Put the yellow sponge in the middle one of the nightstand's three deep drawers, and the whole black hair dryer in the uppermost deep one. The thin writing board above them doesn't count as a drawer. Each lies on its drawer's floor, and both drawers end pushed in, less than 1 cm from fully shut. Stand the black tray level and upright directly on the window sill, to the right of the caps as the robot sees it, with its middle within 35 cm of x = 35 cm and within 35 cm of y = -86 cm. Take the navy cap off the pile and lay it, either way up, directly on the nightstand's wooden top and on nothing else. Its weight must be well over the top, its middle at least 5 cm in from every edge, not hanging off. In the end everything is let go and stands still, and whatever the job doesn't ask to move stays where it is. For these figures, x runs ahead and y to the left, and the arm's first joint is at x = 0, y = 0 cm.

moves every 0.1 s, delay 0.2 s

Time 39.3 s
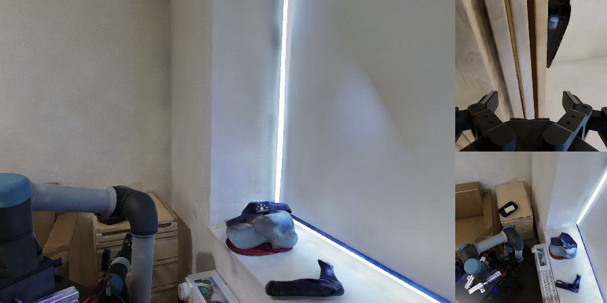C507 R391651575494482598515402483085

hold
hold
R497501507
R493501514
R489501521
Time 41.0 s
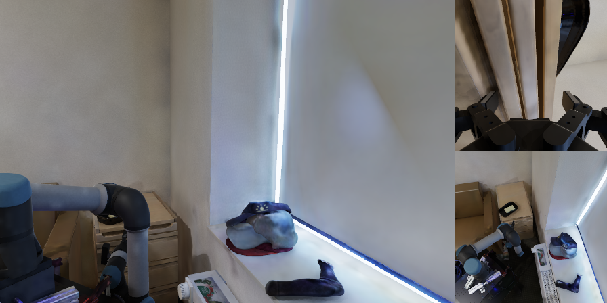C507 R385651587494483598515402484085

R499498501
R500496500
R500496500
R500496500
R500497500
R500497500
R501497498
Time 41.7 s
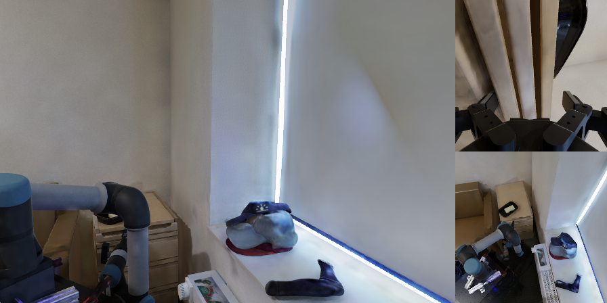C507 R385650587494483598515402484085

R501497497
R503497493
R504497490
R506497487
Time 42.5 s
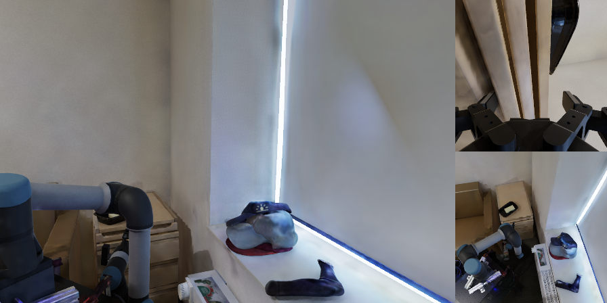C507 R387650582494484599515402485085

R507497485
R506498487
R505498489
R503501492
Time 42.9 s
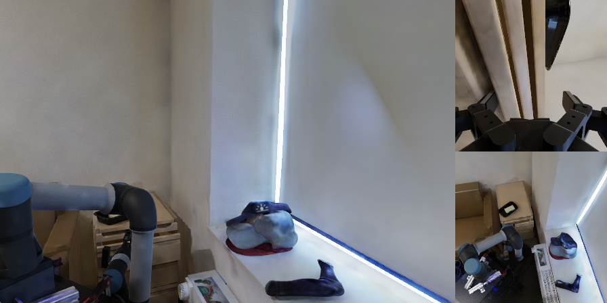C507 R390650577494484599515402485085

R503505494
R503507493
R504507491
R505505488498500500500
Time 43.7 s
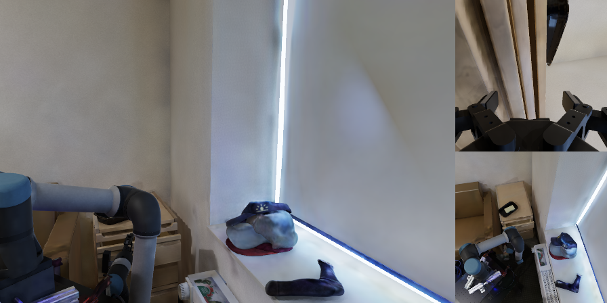C507 R392652571494485599515402486085

R499508510467489491500
R499507509472491492500
R498505506479494493500
R499502503490497497500
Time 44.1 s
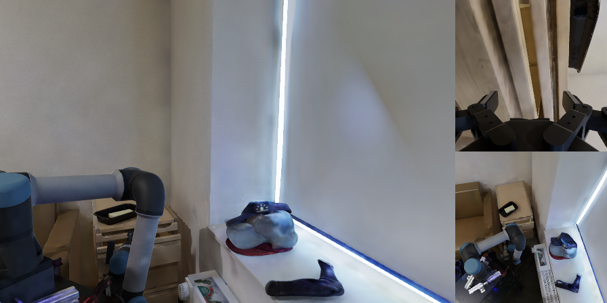C507 R392655573483524596504403525085

R499500501496499499500
hold
hold
hold
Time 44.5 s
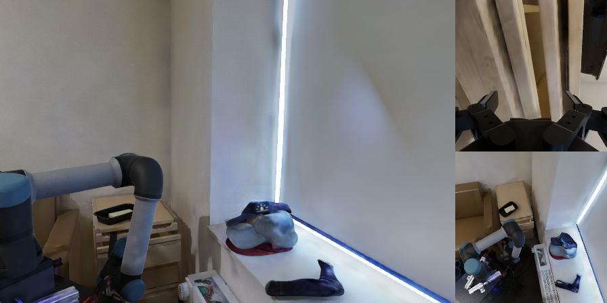C507 R392655574480537591499408538085

hold
R501503502492497497500
R503505505484495494500
R506507509473492489500
R508508512468491487500
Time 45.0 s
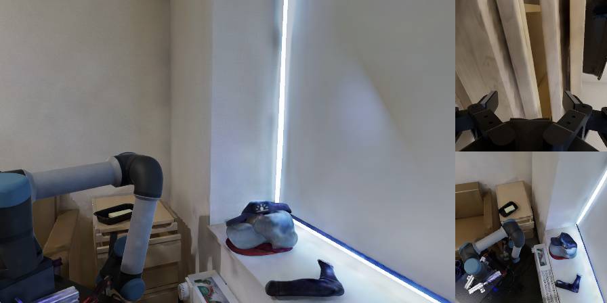C507 R392656575480542588497410543085

R507509511471491488500
R506510509477492490500
R503514505488495495500
R501516504494498497500
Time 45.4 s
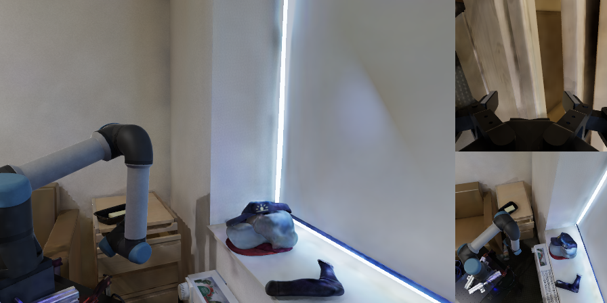C507 R395660578480573565480432571085

R501515500
R501513498
R504507494
R505504492
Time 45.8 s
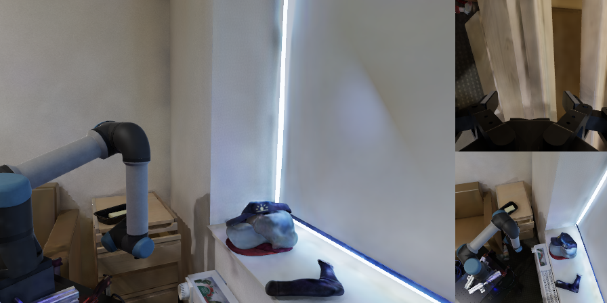C507 R395665579481579558476439575085

R507500490
R506500489
R509499485499499499500
R511499481497498499500
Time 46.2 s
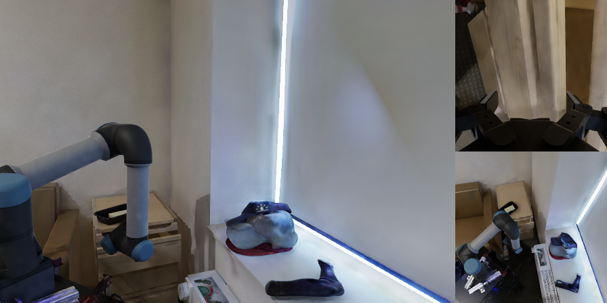C507 R396667576481579558476439575085

R515498473495498498500
R518498467493498497500
R521498461493497497500
R522498460492497497500
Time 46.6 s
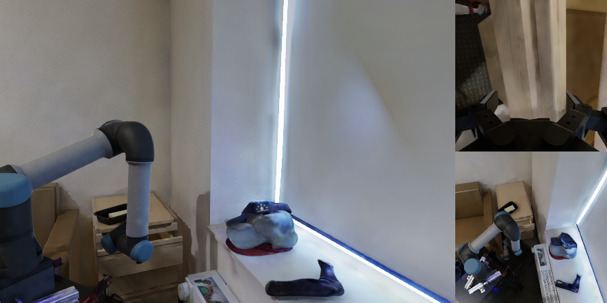C507 R400666569481582555473442577085

R523498459492497497500
R523497460492497496500
R523497460492497496500
R523497460492497497500
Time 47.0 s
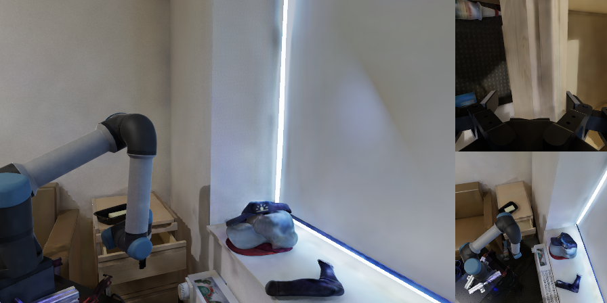C507 R406666557482586547469450580085

R523497459492497497500
R523497459492497497500
R522497462493497496500
R520498464493498497500
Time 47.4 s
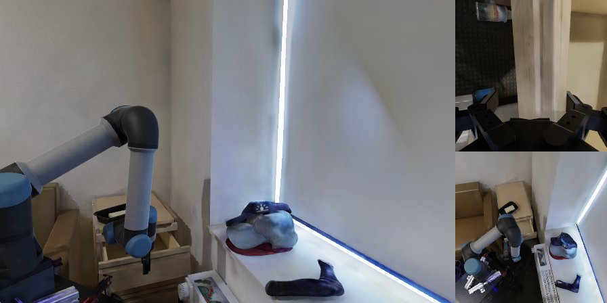C507 R414665542483591538463459583085

R516498472495498497500
R513498478496499498500
R508499488
R504499494
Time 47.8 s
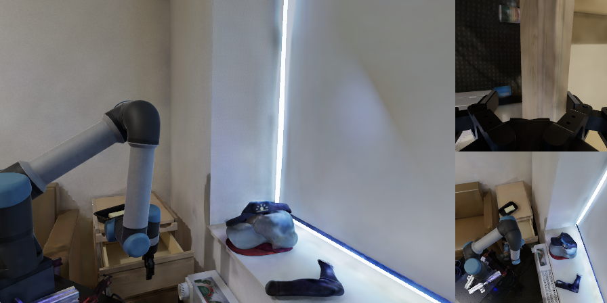C507 R421664529486595529459468585085

R502499499
R501499499
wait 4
R500487501
R499474503
R506460498499501500500
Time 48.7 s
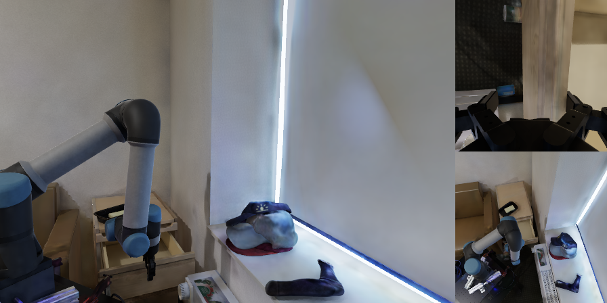C507 R422663527486595528458469585085

R512456493498501500500
R530456478496504499500
R542459468495505498500
R553460459494507498500
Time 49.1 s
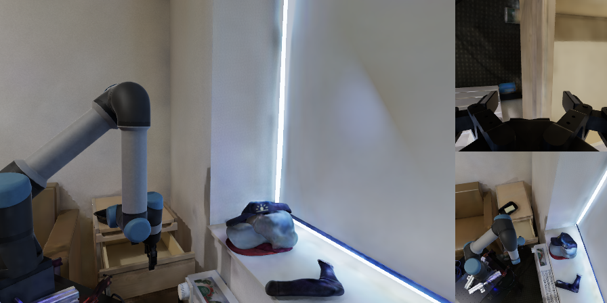C507 R425650526487596526459471586085

R554458458493506498500
R555457458493506498500
R556457458493506498500
R557457458494507498500
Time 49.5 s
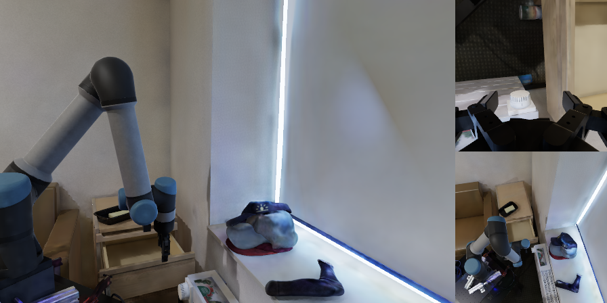C507 R443635511491598519466479591085

R558457458494507497500
R559459458494507497500
R559460458494506498500
R561463458495506498500
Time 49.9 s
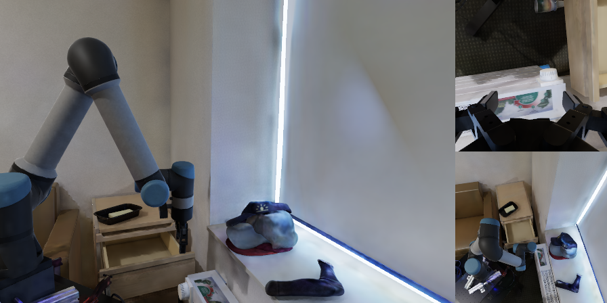C507 R463620496495599512473487595085

R562464458495506498500
R564468459495506498500
R566469459496506499500
R567474459497506499500
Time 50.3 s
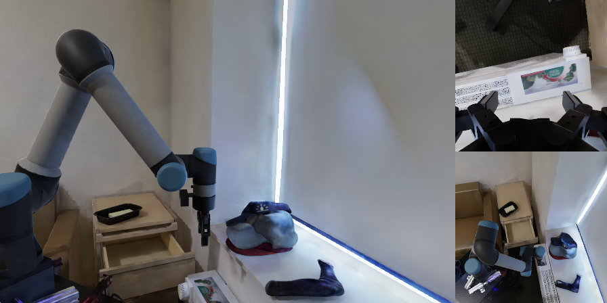C507 R484607481498600505481494598085

R568477459497506499500
R569483460498506499500
R570486461498506500500
R571491461499505500500
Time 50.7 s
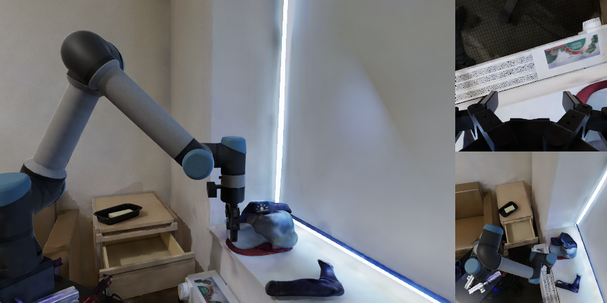C507 R508597466500600501488499599085

R572493462499505500500
R572496463500505500500
R572496463501505500500
R567497466501505500500
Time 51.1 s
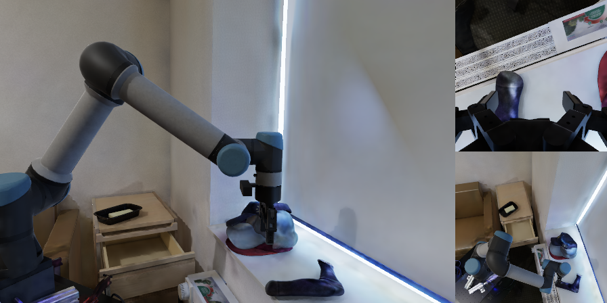C507 R534593451500600499495501600085

R562498469500504500500
R545500478500503501500
R533500483
R514502493
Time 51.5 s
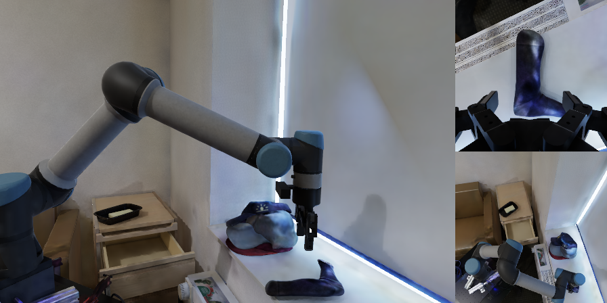C507 R557591439500600500501500600085

R507503497
R500504501
R501503501
R501502501
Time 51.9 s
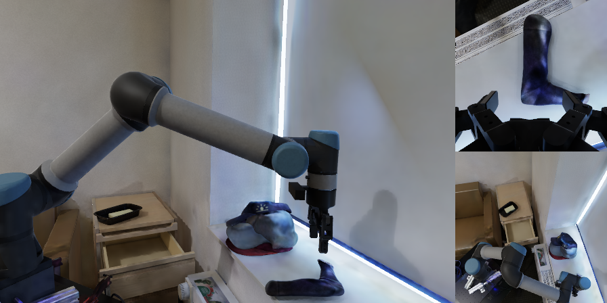C507 R563591436500600500502500600085

hold
hold
hold
hold
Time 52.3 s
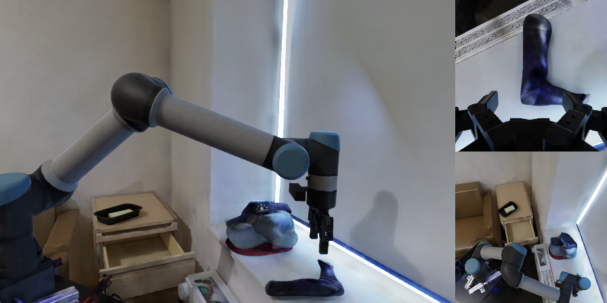C507 R563591436500600500502500600085

R499513503
R499526504
R498544507
R498552508
R497552508
R498546506500499500500
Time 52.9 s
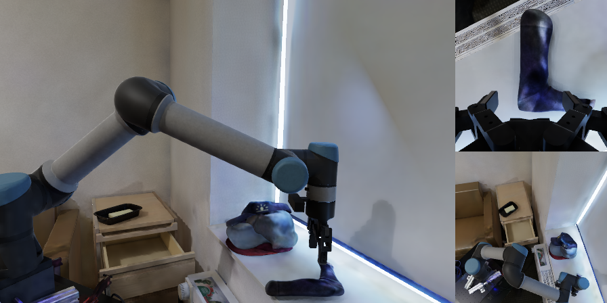C507 R563601437500600500502500600085

R498536503
R498532502
R498526502
R499524502
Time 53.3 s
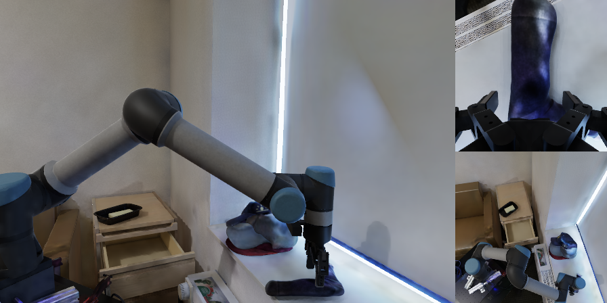C507 R563616439500600500501500600085

R499515501
R499508501
hold
hold
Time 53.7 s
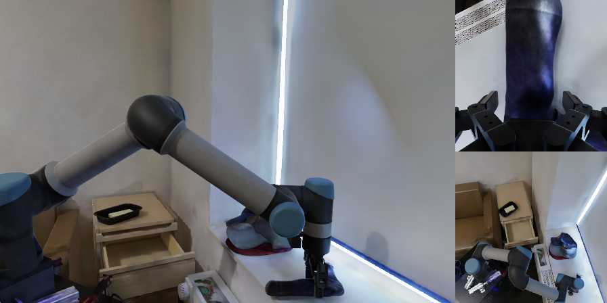C507 R563624439500600500501500600085

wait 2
R499500501500500500460
R499500501500500500460
R499500500500500500460
R500499500500500500460
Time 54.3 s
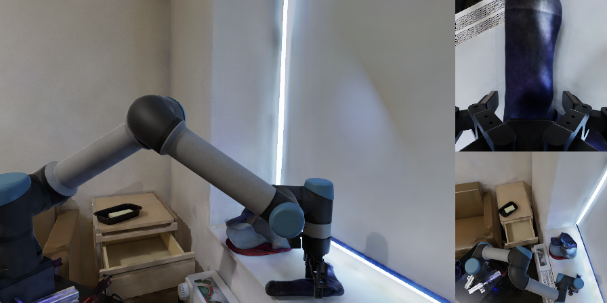C507 R563624439500600500501500600077

R500499500500500500460
R500499500500500500460
R501499499500500500460
R501499499500500500460
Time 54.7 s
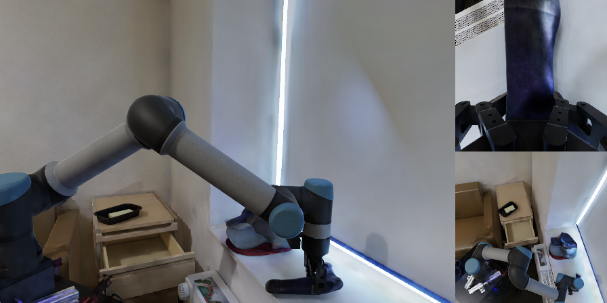C507 R562624439500600500501500600045

R500499500500500500460
R500500500500500500460
R500499499500500500460
R501499499500500500460
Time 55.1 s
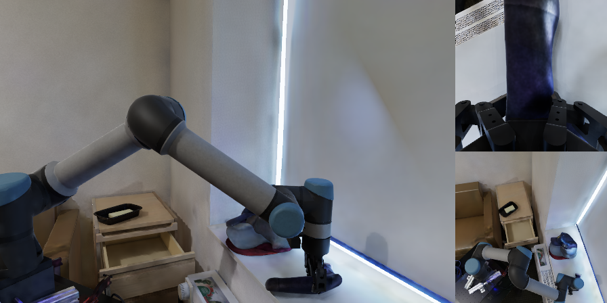C507 R562624439500600500501500600042

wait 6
R492490500
R484480499
R473467498
R469461498
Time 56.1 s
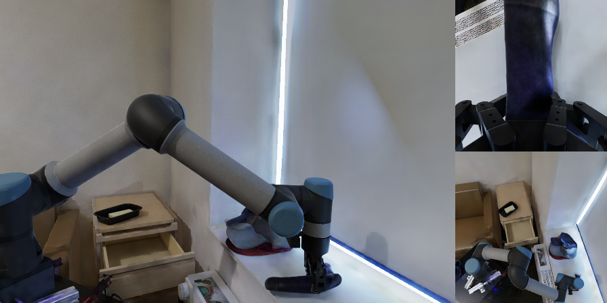C507 R562623439499600500501500600041

R466456498
R466455498
R464456498
R461456500
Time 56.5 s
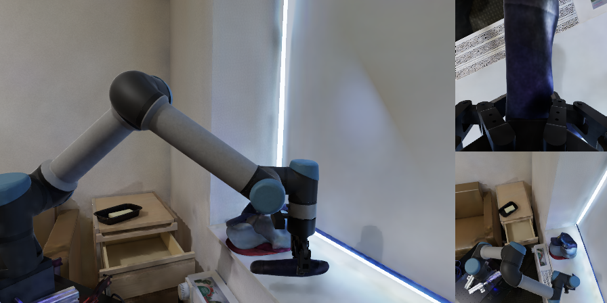C507 R550609439499600500501500600041

R456457503500499500490
R452458506500498500490
R445462510500496500490
R441464514500496499490
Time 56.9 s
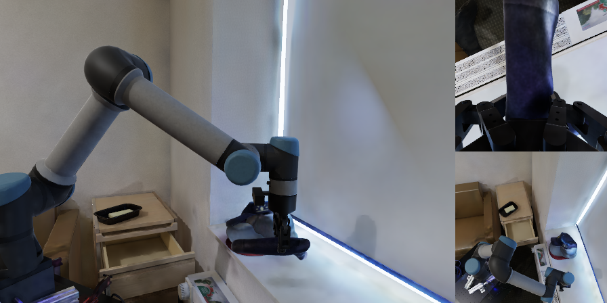C507 R536594439499600500500500600041

R434470521500494500490
R431473526500494500490
R428480532500492500490
R428484535500493499490
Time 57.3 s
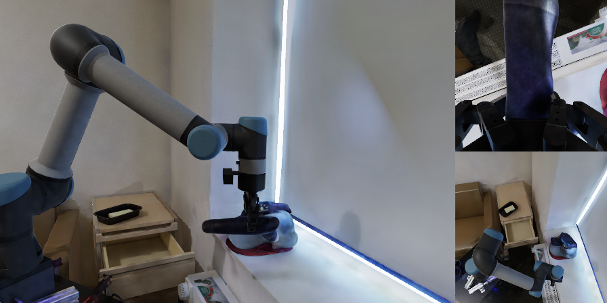C507 R514582444499600500495500600041

R431495542500493499490
R434502546500494500490
R439511552500494500490
R441515555500495500490
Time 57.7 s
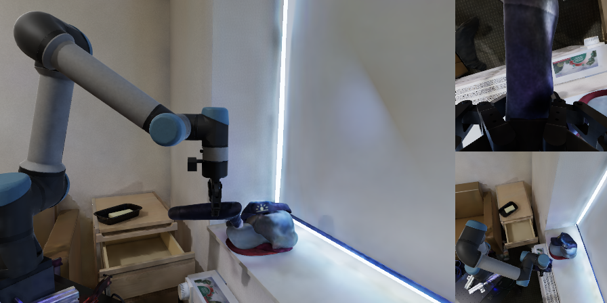C507 R489577457500600500486500599041

R445521558500495500490
R447524558500496500490
R451528559500496500490
R452531560500497500490
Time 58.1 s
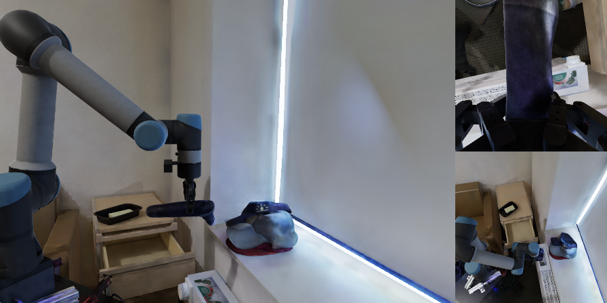C507 R469583476499600500480500598041

R455534561500497500490
R455536561500497500490
R457537560
R457537560500497500490
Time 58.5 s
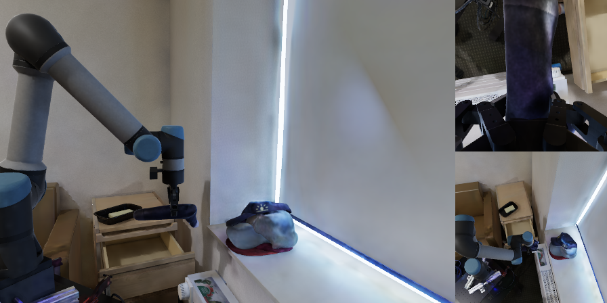C507 R453593498500600500476500597041

R458538560
R459538561500497500490
R460537561500498500490
R459537561500497500490
